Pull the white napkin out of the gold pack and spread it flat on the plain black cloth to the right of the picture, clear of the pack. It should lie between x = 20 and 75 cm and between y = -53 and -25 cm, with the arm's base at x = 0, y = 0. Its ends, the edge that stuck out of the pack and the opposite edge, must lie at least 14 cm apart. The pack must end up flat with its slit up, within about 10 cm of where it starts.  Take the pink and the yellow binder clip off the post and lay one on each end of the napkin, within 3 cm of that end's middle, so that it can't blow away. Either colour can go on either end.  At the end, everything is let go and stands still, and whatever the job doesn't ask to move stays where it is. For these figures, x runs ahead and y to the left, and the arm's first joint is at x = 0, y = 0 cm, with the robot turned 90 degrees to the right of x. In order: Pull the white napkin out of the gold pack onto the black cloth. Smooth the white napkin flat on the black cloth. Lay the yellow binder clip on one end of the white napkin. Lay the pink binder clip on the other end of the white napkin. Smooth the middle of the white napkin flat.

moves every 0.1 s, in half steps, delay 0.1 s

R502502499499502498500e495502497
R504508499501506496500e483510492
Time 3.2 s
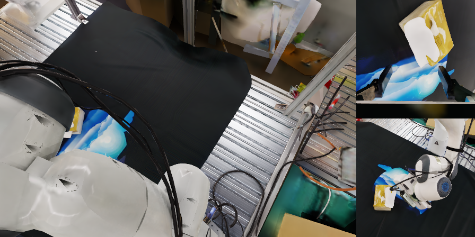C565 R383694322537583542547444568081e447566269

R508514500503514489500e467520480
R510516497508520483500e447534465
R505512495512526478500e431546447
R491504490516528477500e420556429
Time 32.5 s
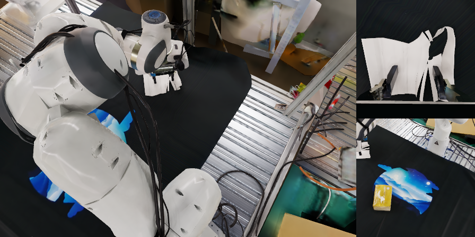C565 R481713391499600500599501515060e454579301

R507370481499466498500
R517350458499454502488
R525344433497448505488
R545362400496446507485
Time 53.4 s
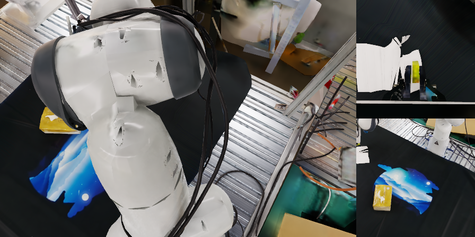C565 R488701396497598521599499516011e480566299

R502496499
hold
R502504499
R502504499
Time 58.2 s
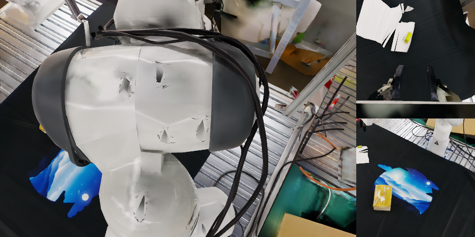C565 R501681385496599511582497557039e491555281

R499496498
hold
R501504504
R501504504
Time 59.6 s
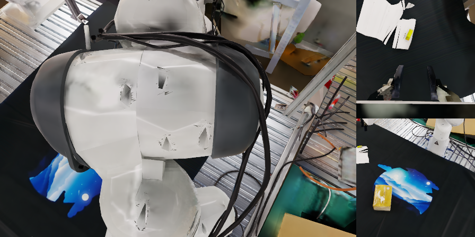C565 R502681383496599510583497556039e492554280

R635564493457474464500e492546598
R677570488446472455500e494562618
R712570478435468447500e497578632
R736558469426468444500e501592639
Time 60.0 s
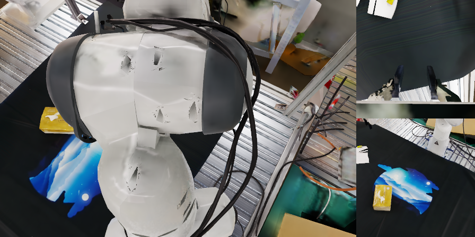C565 R522689377517598487574496567039e491559290

R749540464421470441500e507604637
R749518462419474442500e513610629
R737496465422476443500e518614617
R712478472427482448500e522610602
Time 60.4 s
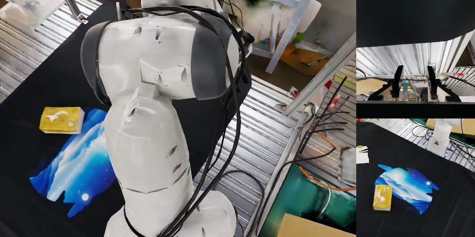C565 R559693368550575457564501577039e492571307

R678468482436486456500e523600583
R637466491447490465500e520586565
R591476499462492477500e517564545
R549490505476496490500e512540528
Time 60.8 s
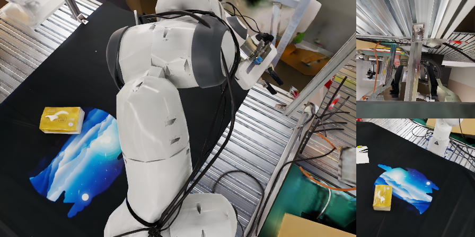C565 R586687363569543442560509579039e494583318

R521500507485498500500
R508504506491498505500
R504506505494500508500
R503506503494500508500
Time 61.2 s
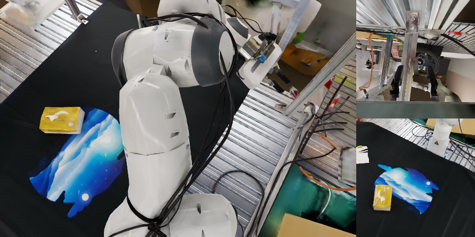C565 R589686363572536441560510580039e495587321

R502508501494500508500
R502510499496500507500
R502512499497502505500
R502510499
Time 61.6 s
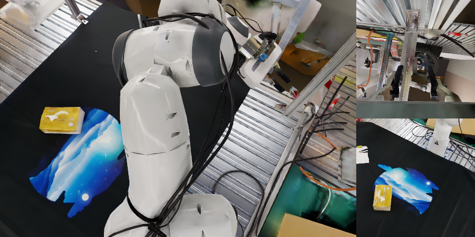C565 R590686364572536441559513580039e495587321

R500506500
R498504501
R496502499
R494500500
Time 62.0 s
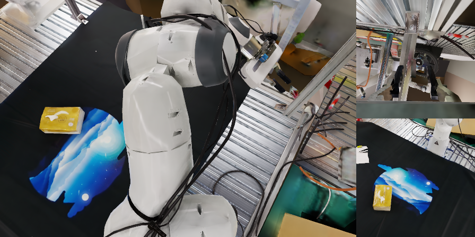C565 R591687364572536440559514579039e496588321

R496500499
R496500499
hold
hold
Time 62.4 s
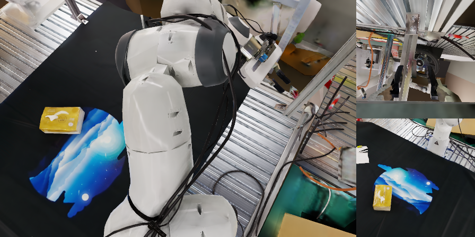C565 R590687364571537440560514579039e496588321

hold
R518502484
R537506469
R547506462
R551508461
R539508470
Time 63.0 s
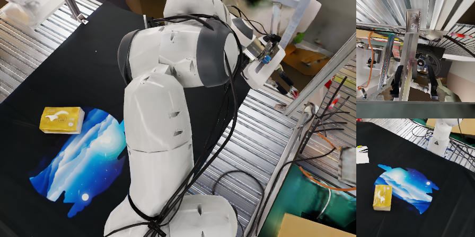C565 R593687361570537438561514578039e497588321

R528506482500494500500
R516504489500492500500
R511502495500492500500
R509502495500492500500
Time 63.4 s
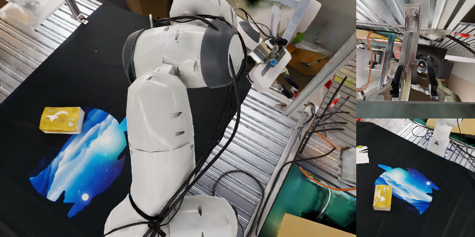C565 R597688358569537438562515577039e499588321

R509500495500492500500
R509500495500492500460
R509500495499492498460
R507500494499494498474
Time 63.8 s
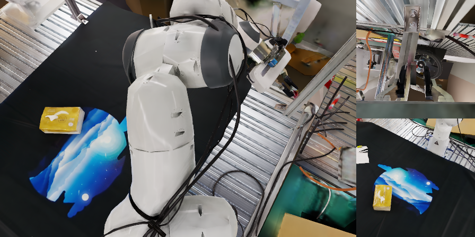C565 R596688358569537438562515577018e499588321

R511498501504494499490
R511498501504494499491
R511498501504496499491
R500498508
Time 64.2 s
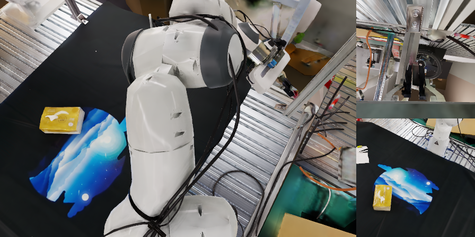C565 R596688358570537438561516578009e499588321

R488496516
R474490520
R461484525
R444466524513502503491
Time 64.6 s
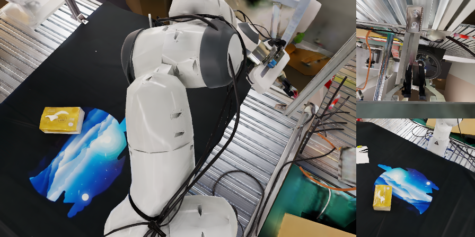C565 R596688358570537439560516578009e498587320

R429448520522510506491
R410418506535520513491
R399396489543528519491
R389382475546532523491
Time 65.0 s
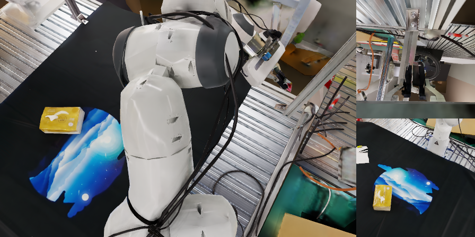C565 R589682363568544441561510579009e496582317

R382376464548532524491
R405412464535526519491
R429452468522518512491
R453488474510512507491
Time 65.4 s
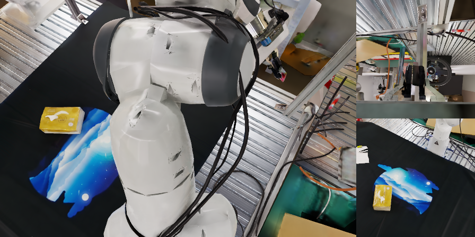C565 R578665362557562445569501572009e496567303

R468510482503510503491
R474514489501508502491
R476510496502508501491
R481504499
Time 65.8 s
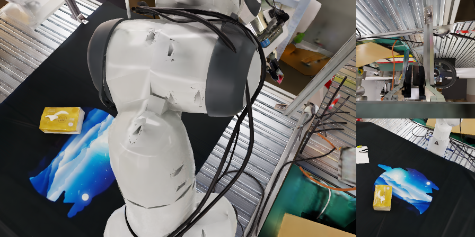C565 R575665359554564445571501571009e496564298

R490498501
R496496499
R500496500
R502496501
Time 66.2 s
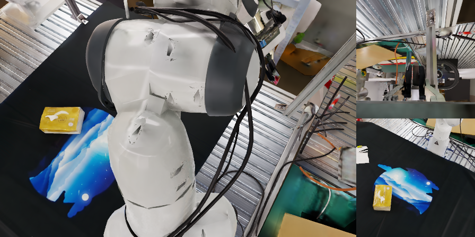C565 R573665359552565445572500569009e496564299

R502496501
R503496503
R503496503
R503496503
R502496501
hold
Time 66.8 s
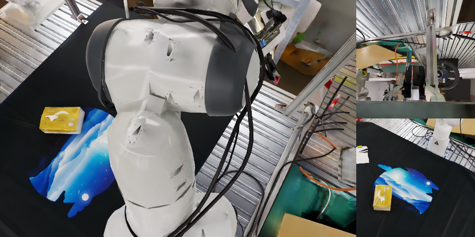C565 R573665359552565445573500569009e496564299

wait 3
R490508507502498501491e498500501
R459528526512498505491e492500500
R413556553525498509491e481500499
R357586582542498515491e470498498
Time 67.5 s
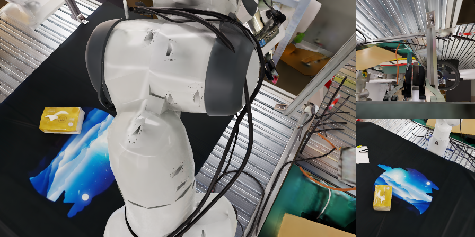C565 R572665360552566445573500568009e496564299

R301610599553502520491e460498497
R256622601561506525491e450496493
R316590564545506519491e463496494
R302584557546512523491e461494488
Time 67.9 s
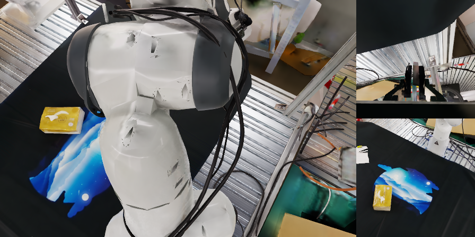C565 R542680377542584466575490566009e490564299

R281580555554522529491e460494484
R242578558563532539491e455492481
R305554532545524527491e465492481
R301544516542528530491e464490477
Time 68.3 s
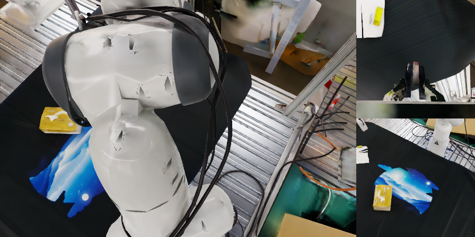C565 R508692388525596487583485553009e483564298

R305532509542534532491e466490474
R298524505546542537491e465488470
R308516489543544536491e464488467
R338508477536540532491e470486467
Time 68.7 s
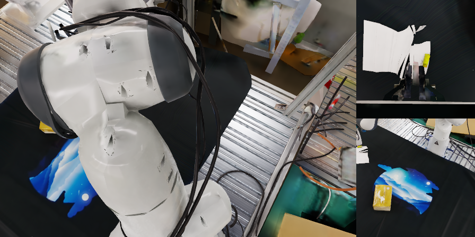C565 R482697393511599503592489537009e477565297

R382500471528534525491e481486468
R430494472517524518491e492486473
R471490477510514512491e504486478
R493488481506506507491
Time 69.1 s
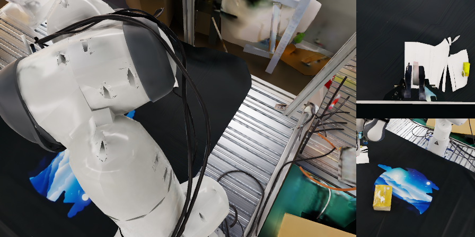C565 R458699392498598518598498518009e471565294

R501490483
R501492483
R503494481
R501494481
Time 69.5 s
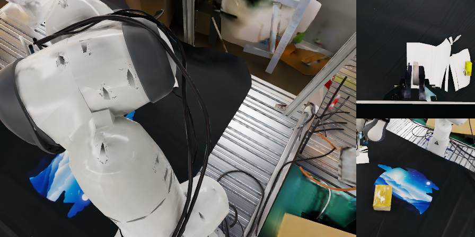C565 R458698392497598520599499516009e472564293

R501494483
R498494486
R496496493
R497498497
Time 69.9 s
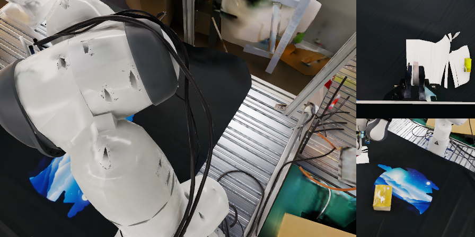C565 R458698389497598521599500516009e472563292

hold
R501504504
R502504506
R502504506
R502504506
R502504506
R501504504
R499504504
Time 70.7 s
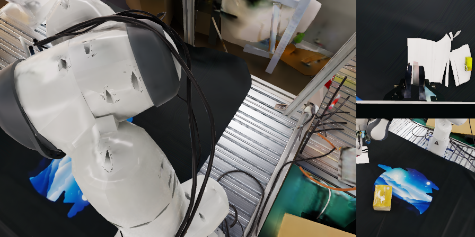C565 R458697389496598521599500516009e473563291

R499504504
R499528504
R497554505
R497576505
R497592505
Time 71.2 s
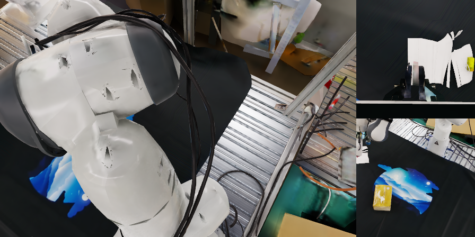C565 R458700389496598521599501515009e472564293

R493580506
R488562510
R489536513
R490518515
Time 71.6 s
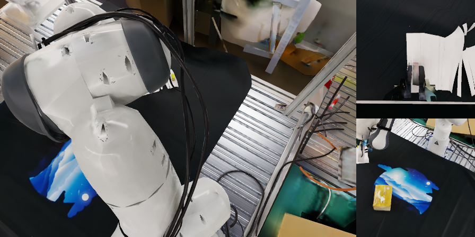C565 R457711388497598521599500515009e470569299

R496516507
R497516505
R499516504
R499516504
R499516504498496499517
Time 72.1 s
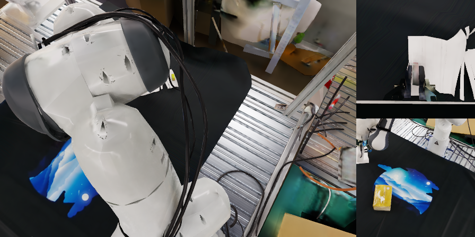C565 R456711388496598522599500515009e469570300

R499516504498496499517
R499516504498498499513
R498508507
R498498507
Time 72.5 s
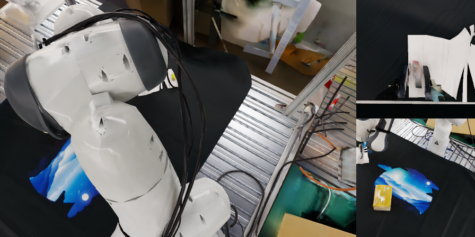C565 R456713389497598521599500516025e468571301

hold
hold
R501466496498500501507
R501434496498500501507
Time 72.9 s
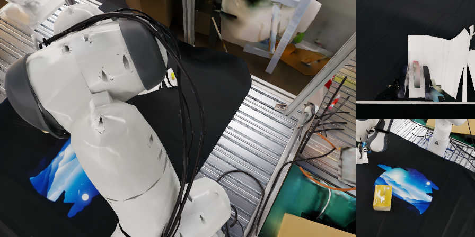C565 R456713390497598521599500516026e468571301

R501392498500500500521
R501354498502500499518
R502328506502500499526
R503320510500502500518
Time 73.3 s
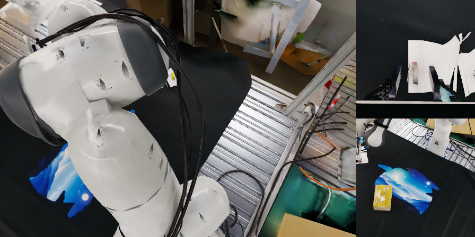C565 R456706392497598520599500517047e469568298

R510332528500502500526
R517348547500504500518
R517398539502504499509
R515444523
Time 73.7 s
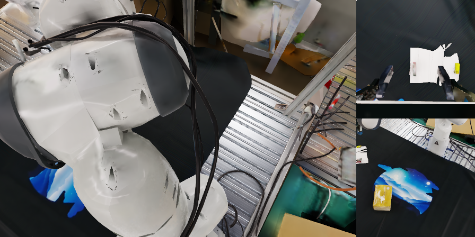C565 R456679398495598520598502517079e475560287

R511478503
R510494493
R510496491
R509494493
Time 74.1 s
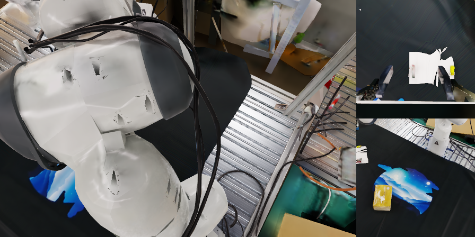C565 R457675400495598521599501517080e477559286

R506494492
R504494493
R502494493
R500494492
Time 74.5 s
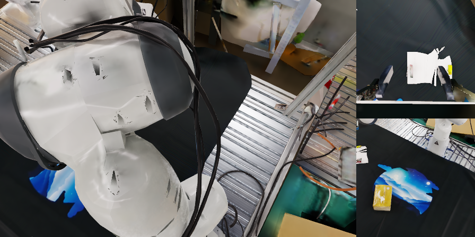C565 R458675401497598521599500516080e477559286

R498496492
R498496492
R496496495
R497498497
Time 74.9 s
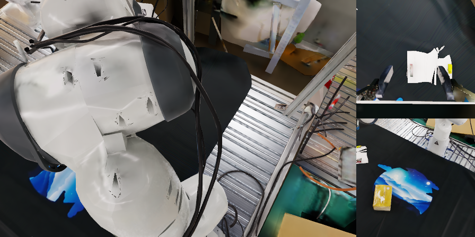C565 R458675400497598521599500516080e477558286

hold
hold
hold
hold
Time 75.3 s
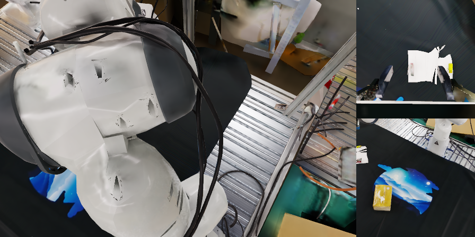C565 R458674399496598521599500516080e477558285

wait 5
R512524497493500498487
R521546492489500497487
R530568488484500496479
R537582490482500497485
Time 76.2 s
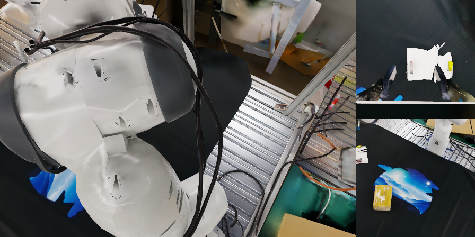C565 R459676398498598518599500515065e477559286

R539588491481498499478
R537590492482498501485
R531588493480498502478
R526586497480498502485
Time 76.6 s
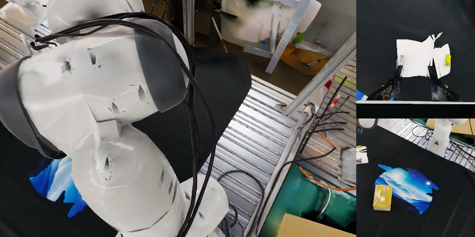C565 R466688394501600509599498515038e475562291

R517584501484496502486
R511582509487496504493
R502580514491496505500
R497574518495498505500
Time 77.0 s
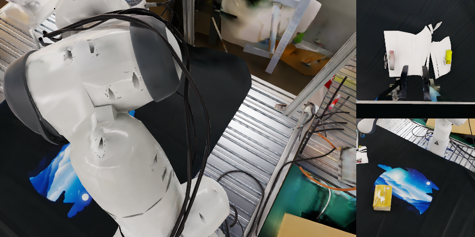C565 R470699391503600501599497515021e473566296

R493562521498498507500
R492554523500498508500
R492546523502498508500
R494540524502498508500
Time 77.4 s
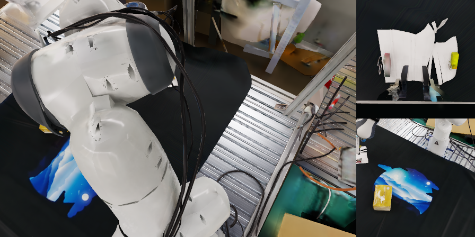C565 R470707390503600499599497515021e471570301

R494536522502498506500
R494534522502498506500
R493532521502498508500
R493534521502498508500
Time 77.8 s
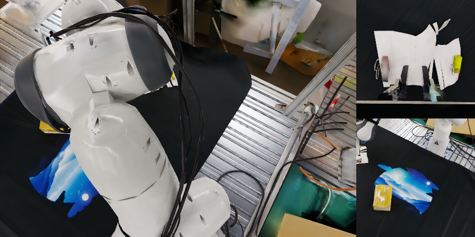C565 R470710391503600499599497515021e470571303

R495534520502498508500
R495530520502498506500
R495524520502498506500
R493520521502498506500
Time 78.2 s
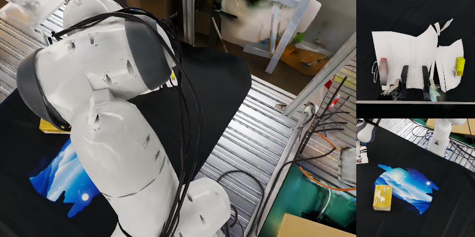C565 R470712391503600499599497515021e470573304

R493516521502498508500
R493516521502498508500
R493516519502498508500
R497514518
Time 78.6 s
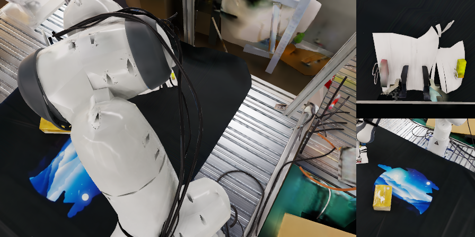C565 R470713391502600500599498516021e470573305

R499512513
R500506506
R498506501
R499506498
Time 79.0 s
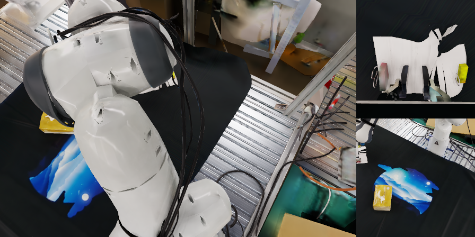C565 R470714394500600501599500516021e470574306

R499506496
R499504496
R499504496
R499504496
R499504496
R499504496
R499504496
R499504496
R500504485
R501504473
R502504462
R503504451
R504504441
R504504434
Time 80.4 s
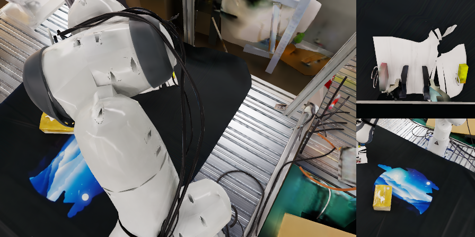C565 R470714394500600502599500516021e470574306

R505504428494500500500
R505504430491500498500
R505506430491500498500
R505504430493500498500
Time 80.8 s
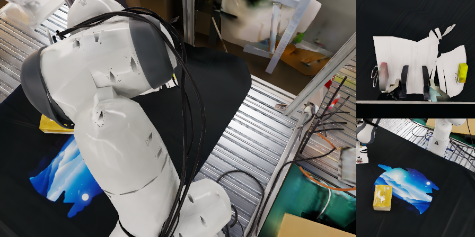C565 R470714392500600503599500516021e471573305

R507504428493500498500
R506504426493500498500
R507504429491500498500
R507504436491500498500
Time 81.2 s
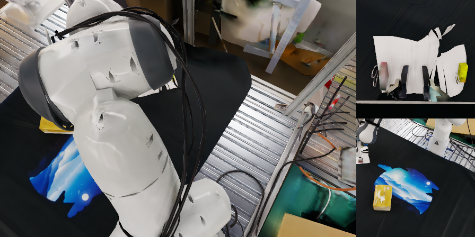C565 R470714389500600503599500516021e471572304

R507504442491500498500
R508504446493500498500
R506504446493500498500
R506504446493500498500
R506504446493500498500
R506504446493500498500
R506504448493500498500
R506504448493500498500
R506504448493500498500
R506504448493500498500
R506504448493500498500
R506504448493500498500
R506504448493500498500
R500500500500500500500
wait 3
R500476500
R500450500
R500408500
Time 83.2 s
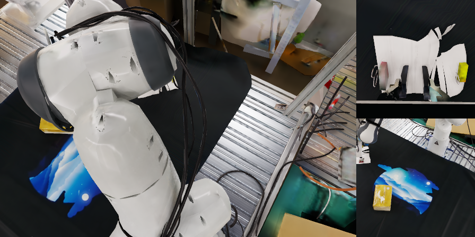C565 R470714389499600503599500516021e471571303

R501366498
R503330503498500501531
R503354497498502501531
R507350502500504500519
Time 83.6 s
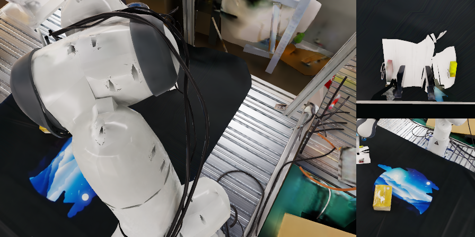C565 R469701392499600504598501518041e473567298

R514356519499504496532
R519352538496504495530
R515384533496504495517
R516420518498504494500
